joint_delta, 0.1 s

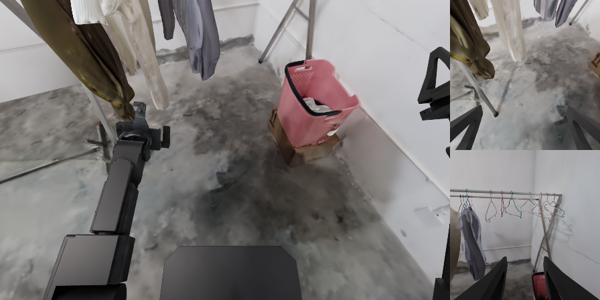R joints 7 20 -21 -126 -32 9 19, 496 -322 1115, 96 9 26, 10 -100 0, 42. L joints 5 -8 -1 86 -1 -1 -33, 604 264 790, 84 7 -53, -1 -99 -16, 99. Torso joints 60. Base. Camera 220 24 1306, 50 0 -86, 0 -100 0

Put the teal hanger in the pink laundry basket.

R500500500500500500500499 B507493507
